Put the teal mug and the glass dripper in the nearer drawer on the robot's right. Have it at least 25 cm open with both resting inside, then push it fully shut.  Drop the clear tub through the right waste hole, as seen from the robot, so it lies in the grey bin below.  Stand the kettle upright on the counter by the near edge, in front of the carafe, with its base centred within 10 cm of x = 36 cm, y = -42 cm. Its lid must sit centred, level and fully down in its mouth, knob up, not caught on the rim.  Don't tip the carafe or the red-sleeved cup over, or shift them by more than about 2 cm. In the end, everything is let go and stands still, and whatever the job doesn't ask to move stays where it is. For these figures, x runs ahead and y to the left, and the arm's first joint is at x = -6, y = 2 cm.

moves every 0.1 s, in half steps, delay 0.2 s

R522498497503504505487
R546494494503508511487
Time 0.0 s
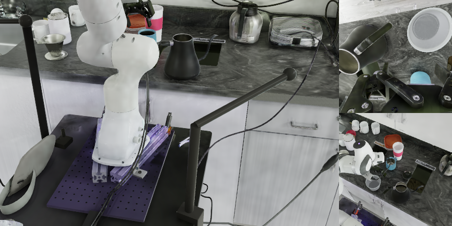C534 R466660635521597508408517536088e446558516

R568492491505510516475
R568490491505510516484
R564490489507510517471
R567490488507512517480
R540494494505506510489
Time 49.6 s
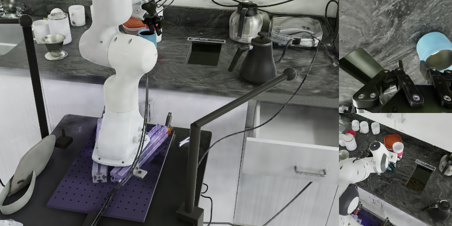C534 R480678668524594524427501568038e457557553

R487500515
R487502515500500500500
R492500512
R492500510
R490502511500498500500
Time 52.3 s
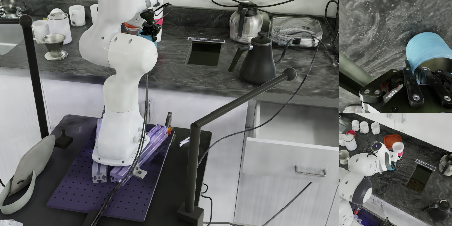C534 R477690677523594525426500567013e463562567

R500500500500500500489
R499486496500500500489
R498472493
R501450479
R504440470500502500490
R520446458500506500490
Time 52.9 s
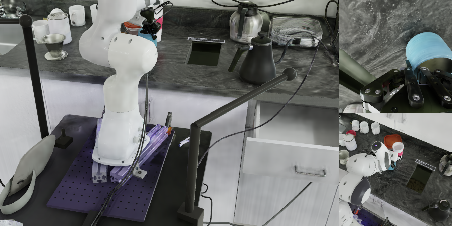C534 R477686677523594525426500567011e462561564

R533458452500508500490
R540470448500508500490
R541472446500508500490
R540472448500508500490
R541472446500510500490
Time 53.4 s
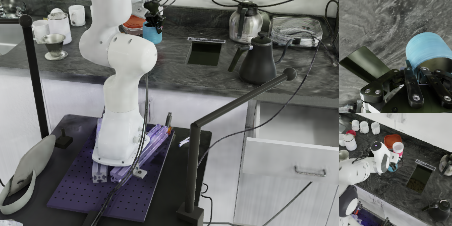C534 R484675666525594524430500571011e456556550

R543472447500510500490
R543474447500510500490
R543476447499510502490
R543478445500510500490
R543476447500510500490
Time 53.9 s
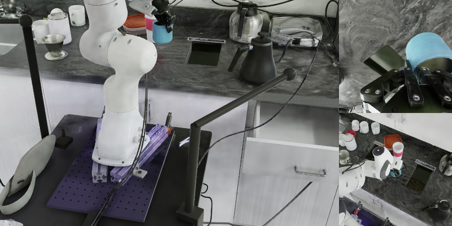C534 R495669652527594521437500578011e451556537

R541476446500510500490
R543478447500512500490
R543480447500512500490
R543482445500512500490
R543480445500512500490
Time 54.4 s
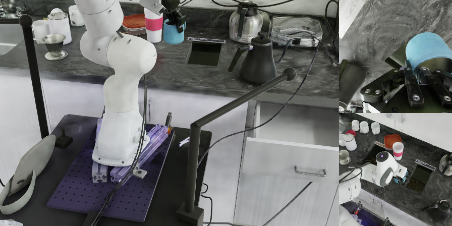C534 R507663638529594518446500584011e447556526

R545480445500512500490
R543482445500512500490
R545484445500512500490
R543486445501512498490
R544486443501514498490
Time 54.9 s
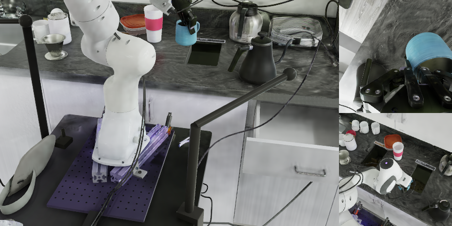C534 R518659625530594515457500590011e443558518

R544486443500514500490
R546486443500514500490
R545488445500514500490
R545488445501514498490
R546490443501514498490
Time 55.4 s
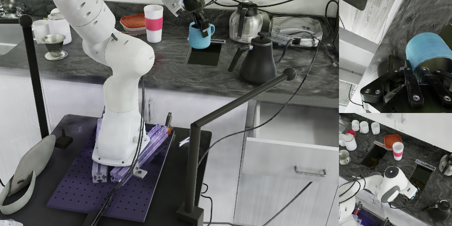C534 R530656610532594511469500595011e439560514

R545492445498514499490
R546494443498514499490
R550496449500514500490
R552500450500514500490
R555504453500514500490
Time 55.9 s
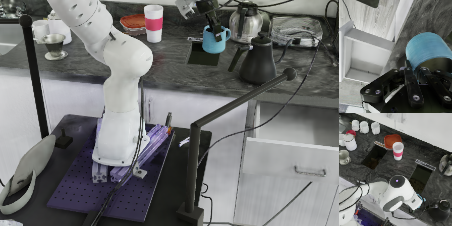C534 R541654596533594506483500599011e436561514

R557506455499514497490
R559510456501514498490
R558514458501514498490
R559514460500512500490
R560516463498512499490
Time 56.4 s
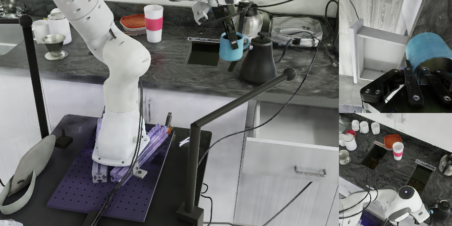C534 R555657583534594502496500600011e440559519

R560518465500512500490
R560520465501512498490
R560522465501510498490
R561524467499510497490
R562524470500512500490
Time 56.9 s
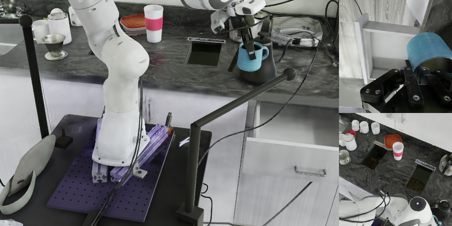C534 R570662574534594498508500600011e451556526

R562526472500512500490
R561526474500510500490
R561528474501508498490
R561530476501508498490
R561530476500508500490
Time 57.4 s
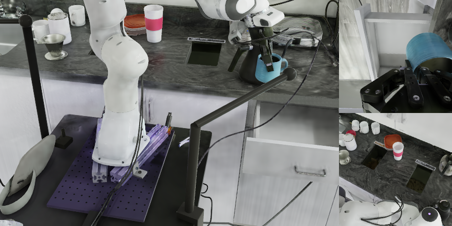C534 R585669566533594494518500598011e465556534

R560532477500510500490
R562532478500510500490
R562534478500508500490
R562532478500508500490
R561534480501508498490
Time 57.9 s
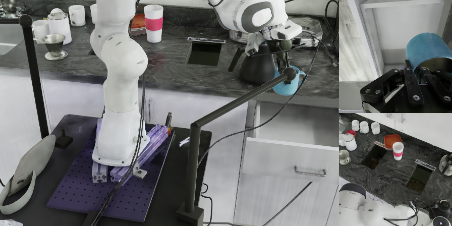C534 R600678559532594491526501596011e480559542

R559536481501506498490
R559536481502506501490
R563536483502508501490
R562536484500508500490
R555536486500506500490
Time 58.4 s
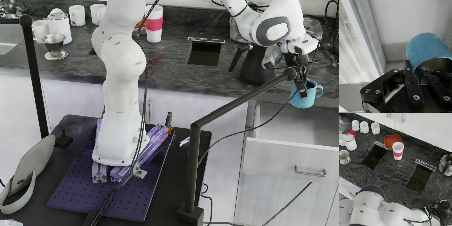C534 R614688554532594488533500594011e495567549

R536520493
R530514493503502499490
R525512495502504501490
R530520493
R529516495500502500490
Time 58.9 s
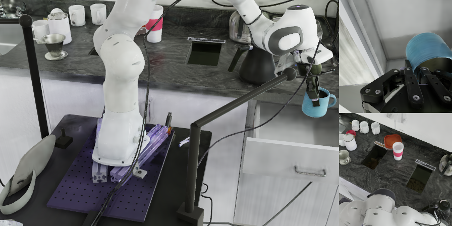C534 R625695551531594487538500593011e505574552

R515506499
R511502499
R511506499
R514508496500502500490
R514510496
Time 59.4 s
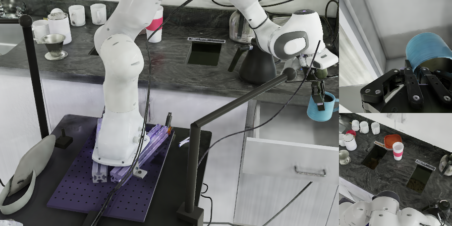C534 R629698550531594486539500592011e510578552

R513506498
R513504498502502501490
R509502499
hold
hold
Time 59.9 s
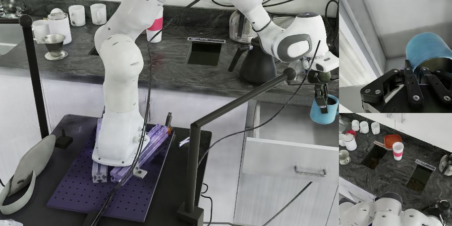C534 R632700549531594486541501591011e512580553

hold
hold
hold
hold
hold
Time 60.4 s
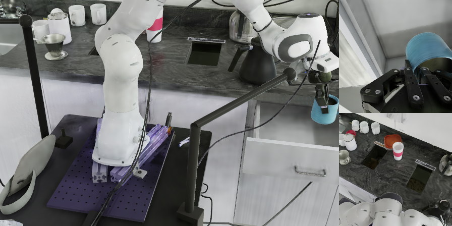C534 R632700549531594486541500591011e513581553

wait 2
R500524500
R500548500
R501570498
R504574499
R504570501
R506562502
R504542499
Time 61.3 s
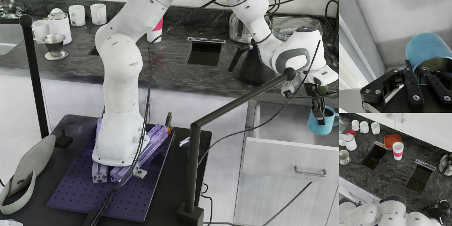C534 R632714549530594486540500592011e518587554

R504532499
R502528501
R502534501
R504530501
R504516499
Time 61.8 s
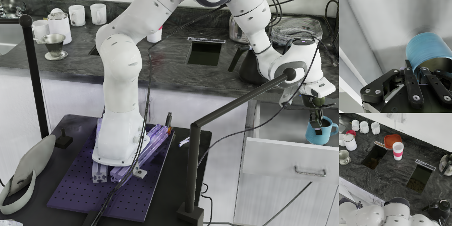C534 R632725549530594486540500591011e522593555

R504512501
R502514501
R502518501
R502516501
R502514501
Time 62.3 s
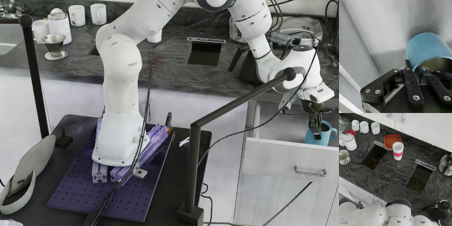C534 R632729549530594486540500591011e524596555

R503510499
R503504499501500498520
R502502501501500498520
R500502500499500497520
R497504501498500499511
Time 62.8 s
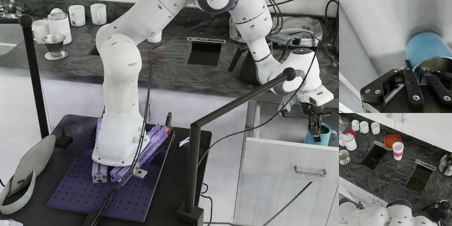C534 R632731549531594487540500591016e525598555

hold
hold
hold
hold
hold
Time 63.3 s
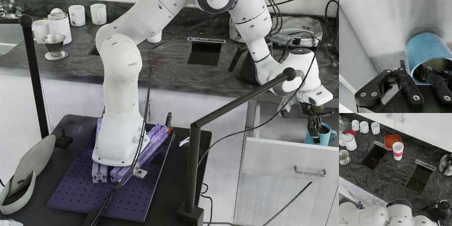C534 R632731549531594486540500591031e525598556

hold
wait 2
R488466505
R477432512
R453416521500488506500
R439428526498476512500
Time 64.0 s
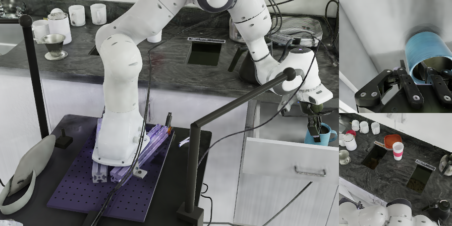C534 R632728549532594486540500592031e523596556

R439454526498470512500
R441466527498472512500
R438470530499474510500
R438468530497474510500
R436470529498476508500
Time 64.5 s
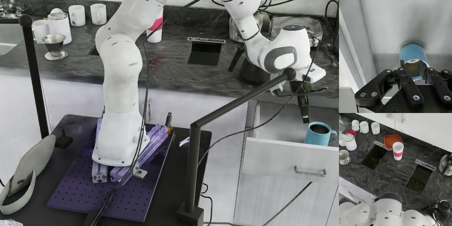C534 R618713556526596490520505598031e512580553

R436474529498480508500
R436476529496480507500
R436476529496480507500
R436476529496482507500
R434476529496484507500
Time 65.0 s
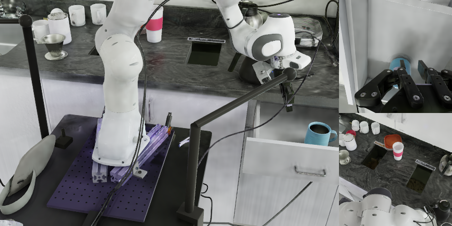C534 R603706564522597491499509600031e501571551

R439480526496486505500
R448482523499488504500
R460488514499490504500
R477494507499494502500
R480494508497496501500
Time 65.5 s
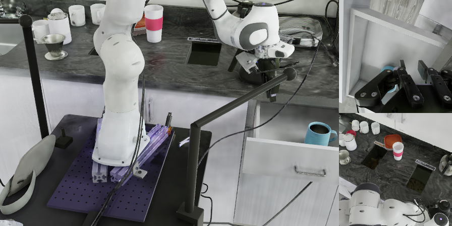C534 R588701571519598491486512598031e491565549

R478494510497494501500
R475492511
R479492506
R484496503499496502500
R483496507
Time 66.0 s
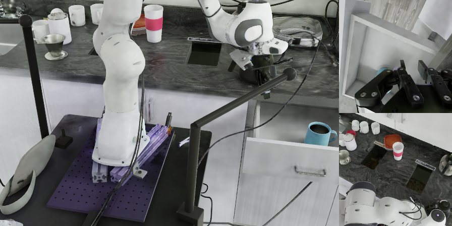C534 R584700574518598491482513598031e488563549

R483494507
R481494506499496502500
R489496503
R495498503
hold
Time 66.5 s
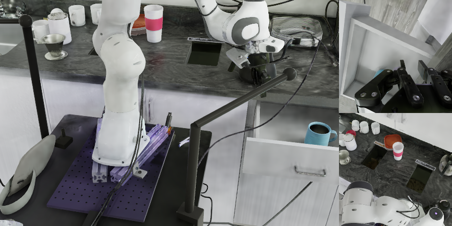C534 R580699575517598491479513597031e486562548

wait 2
R484496505499498502500
R471492512497494501500
R450486524497490501500
R438482528497488503500
R432482528497488503500
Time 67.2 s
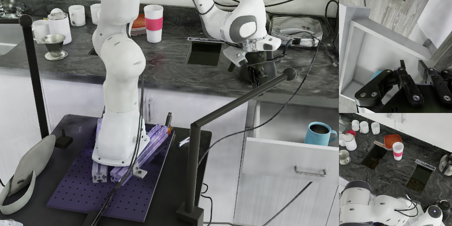C534 R576698577517598490475514596031e483561547

R434482527497488503500
R434486527495490503500
R434486529495490503500
R436484529496490501500
R434486527497490501500
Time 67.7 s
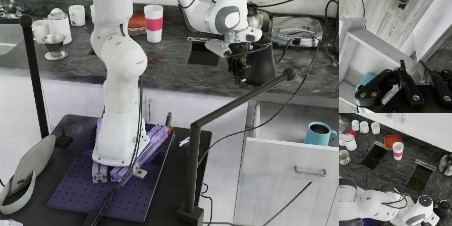C534 R560694584515598488465516592031e472557544

R435486525497490503500
R434486529497490503500
R434486529497490503500
R434488529497490501500
R434488529497492501505
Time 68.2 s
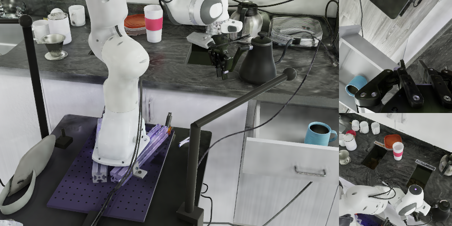C534 R544690592514598487455518588031e462556541

R434486529497492501505
R434488529495492503500
R434488527497492503500
R434488527497492501500
R434488527497492501500
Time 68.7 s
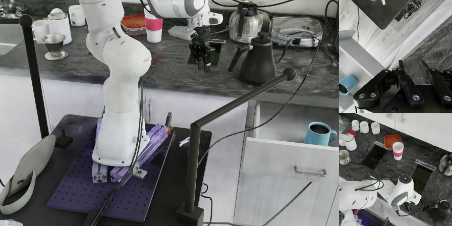C534 R527687600514598485448520583037e453555537

R432488528496492501500
R434490529497492501500
R436490528497492501500
R434488527497492501500
R432490528496494501500
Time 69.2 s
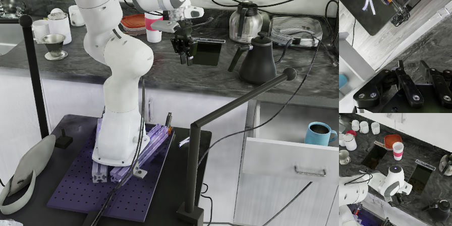C534 R511684607515598484441522578037e448556533

R434488529497494501500
R434490527497492501500
R436488528497492501500
R434490527496494501500
R436490529496494501500
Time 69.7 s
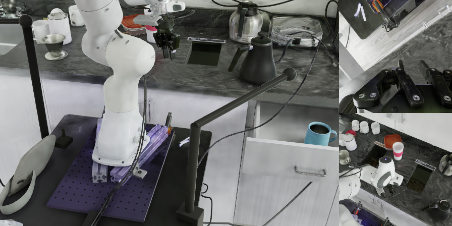C534 R494682615515597482435523572037e445556531

R436492529497494501500
R436492529497494501500
R434490529496494501500
R434492529496494501500
R435492531497494501500
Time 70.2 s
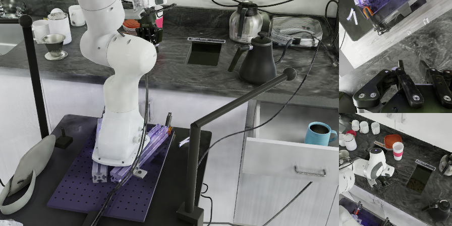C534 R477679622516597481430525567037e445556533

R436492528497494501500
R436492528496494501500
R434492529496494501500
R436494529496494501500
R436492529497494501500
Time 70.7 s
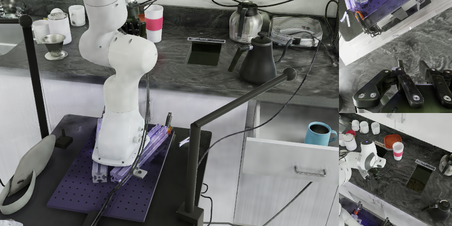C534 R460677630517596479426526562037e446556538

R436492529497494501500
R436492528496494499500
R436494528496494499500
R436494529496492499500
R436494529496494499500
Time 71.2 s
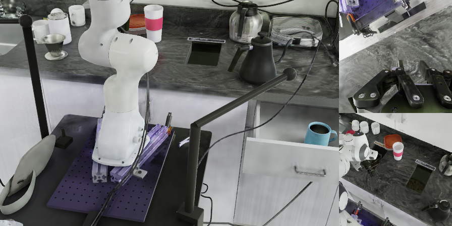C534 R443675637518596478422528556037e448556546

R436494529496494499500
R436494529496494499500
R438494528496494499500
R438494530496494499500
R436496529498494499500
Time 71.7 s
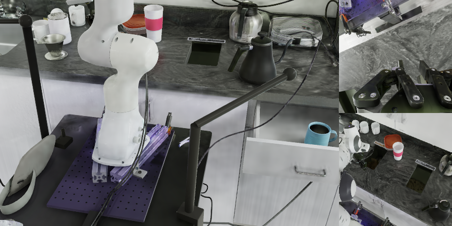C534 R426673645519595476419529551037e450558558

R436496529498494499500
R436496528496492499500
R436496529496494499500
R435498531496494499500
R436498529496494499500
